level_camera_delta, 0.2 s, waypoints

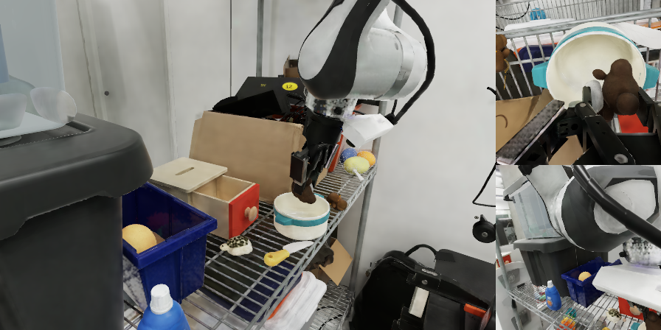R 126 263 581, -14 98 15, -67 1 -74, 45. Camera 377, 1 35 94, 100 -2 0

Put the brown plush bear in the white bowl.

R494532518501500500460
